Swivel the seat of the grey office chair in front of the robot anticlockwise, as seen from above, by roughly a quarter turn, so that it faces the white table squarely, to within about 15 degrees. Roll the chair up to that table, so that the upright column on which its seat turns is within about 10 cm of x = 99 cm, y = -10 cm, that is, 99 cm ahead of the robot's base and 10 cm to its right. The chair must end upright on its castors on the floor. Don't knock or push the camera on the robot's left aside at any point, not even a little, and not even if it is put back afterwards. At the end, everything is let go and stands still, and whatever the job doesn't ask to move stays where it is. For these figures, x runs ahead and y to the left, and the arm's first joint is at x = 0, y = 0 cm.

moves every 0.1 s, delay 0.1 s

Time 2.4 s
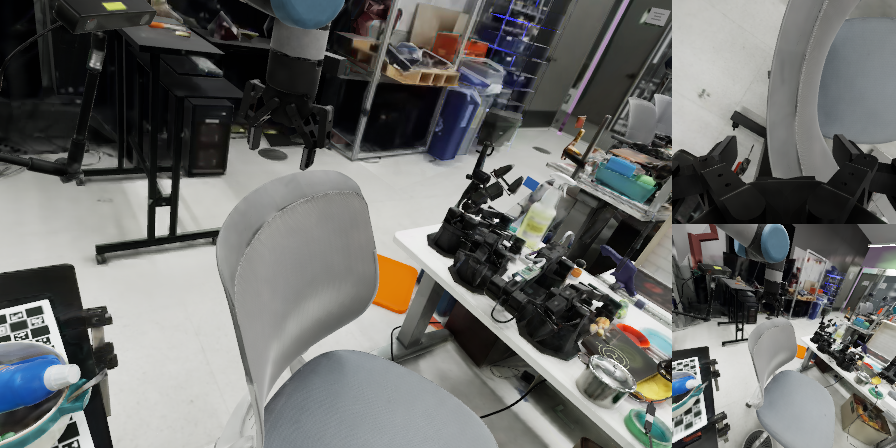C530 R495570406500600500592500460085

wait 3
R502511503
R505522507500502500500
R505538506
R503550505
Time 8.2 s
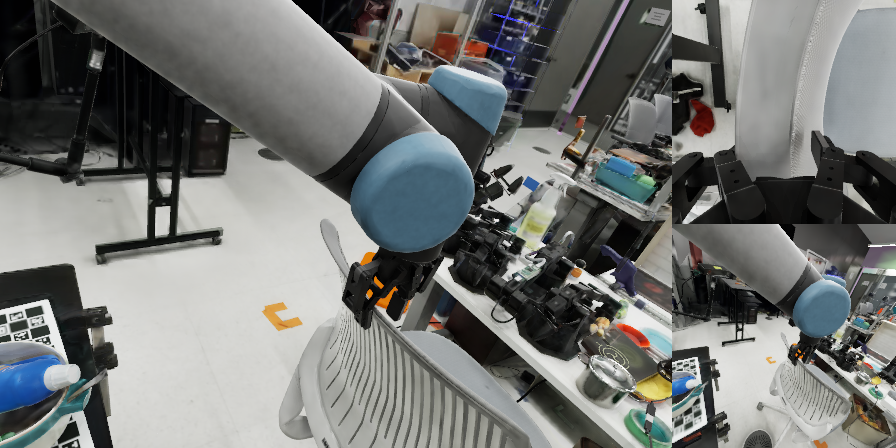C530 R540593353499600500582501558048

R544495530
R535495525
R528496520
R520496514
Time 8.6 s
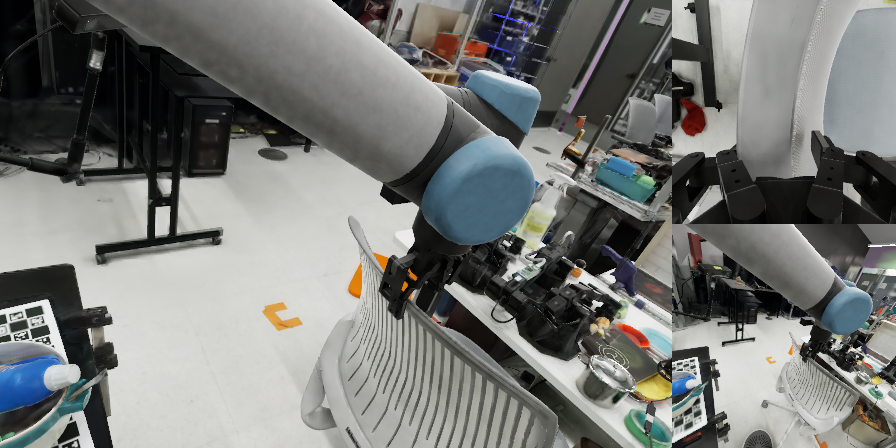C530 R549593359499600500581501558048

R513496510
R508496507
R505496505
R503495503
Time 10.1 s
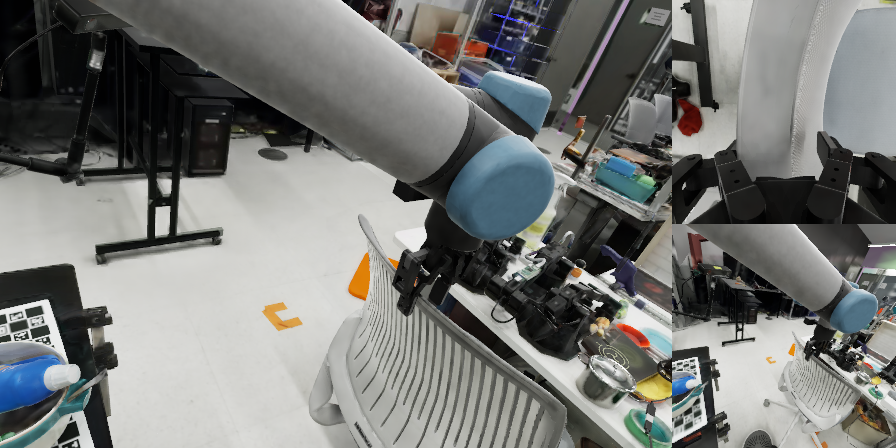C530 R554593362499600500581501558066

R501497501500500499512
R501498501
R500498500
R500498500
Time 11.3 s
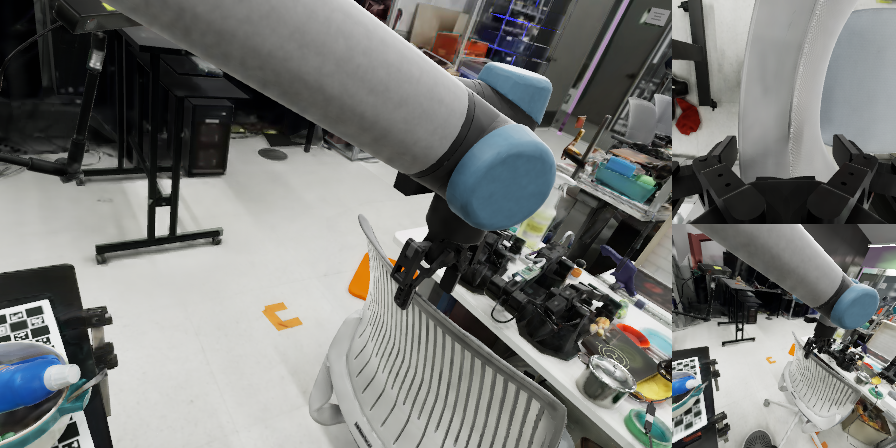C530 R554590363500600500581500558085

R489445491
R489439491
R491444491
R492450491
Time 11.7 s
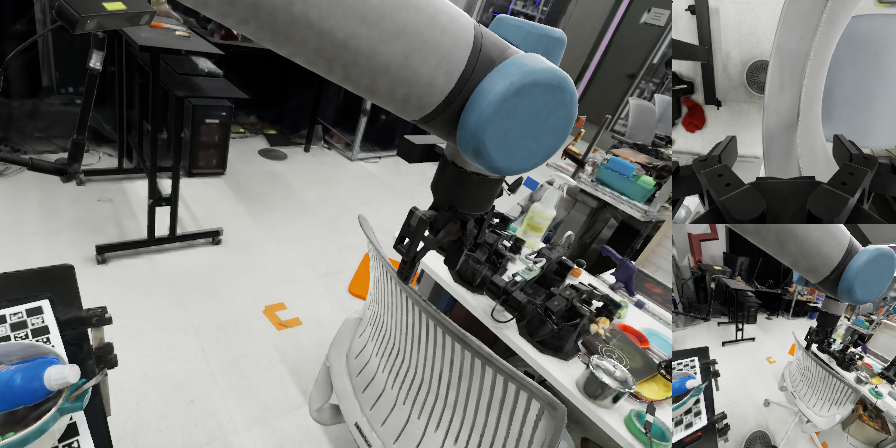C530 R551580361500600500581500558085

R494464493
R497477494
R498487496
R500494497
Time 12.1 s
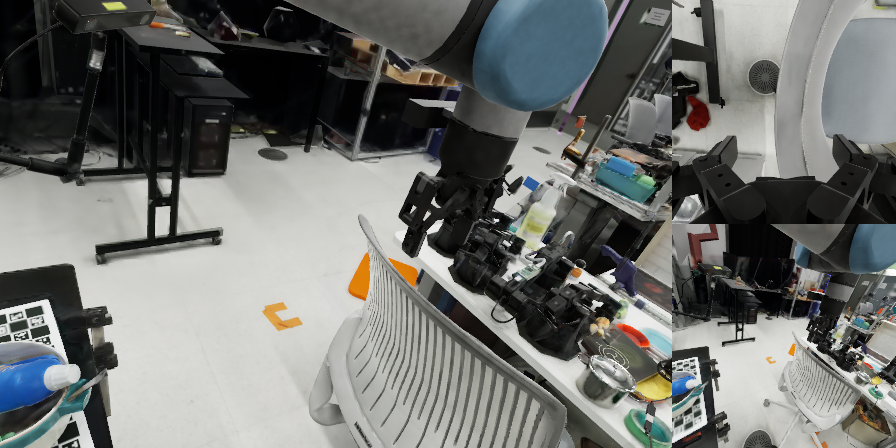C530 R549568360500600500581500558085

R500497497
R501499497
R501499498
R501500498
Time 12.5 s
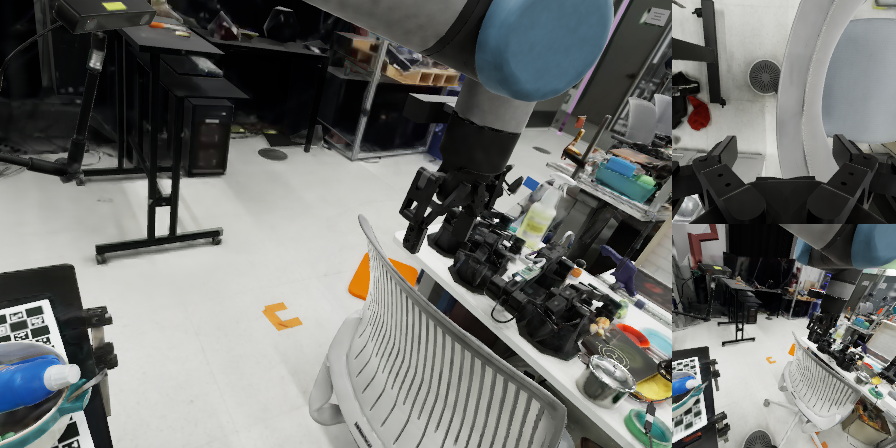C530 R549567360500600500581500558085

hold
hold
hold
hold
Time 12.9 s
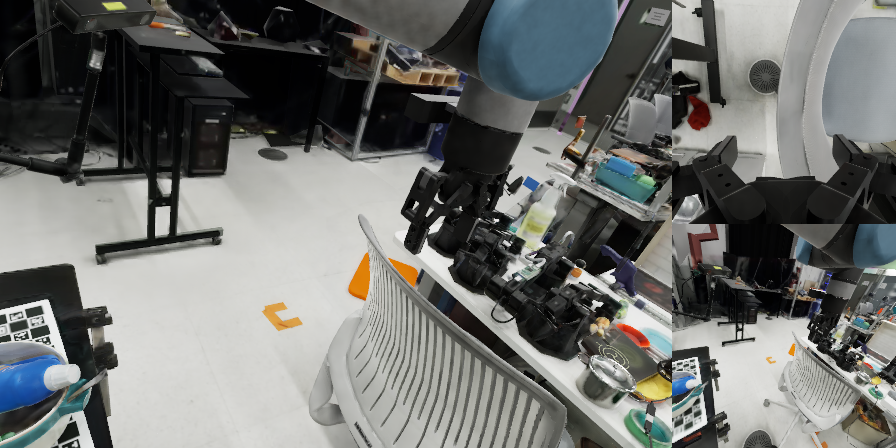C530 R549567359500600500581500558085

hold
hold
hold
hold
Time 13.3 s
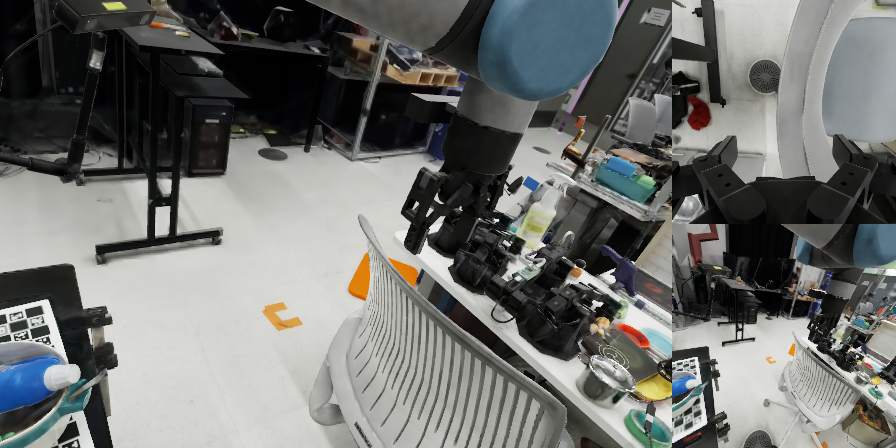C530 R549567359500600500581500558085

hold
hold
hold
hold
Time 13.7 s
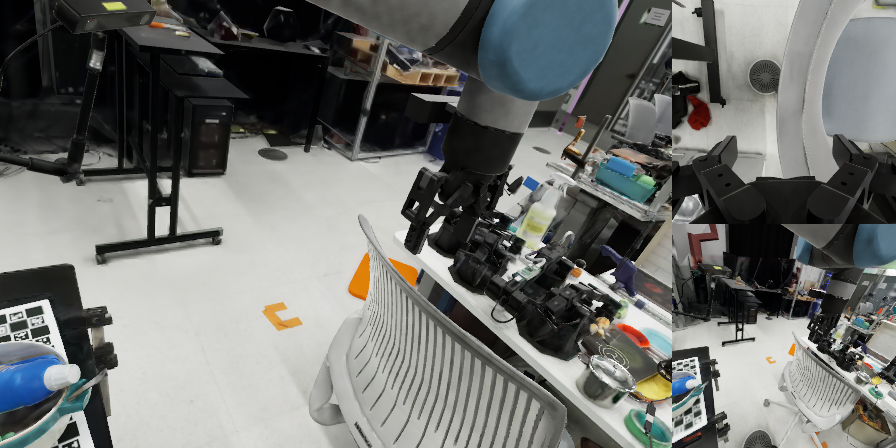C530 R549567359500600500581500558085

hold
hold
hold
hold
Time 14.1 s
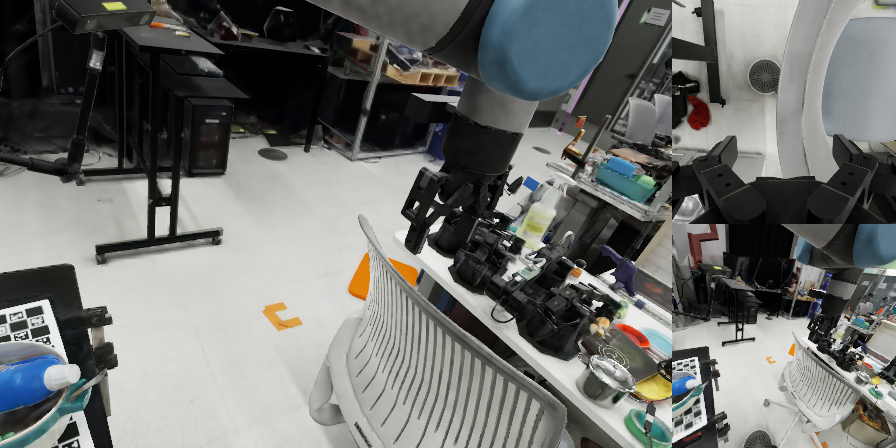C530 R550567359500600500581500558085

done
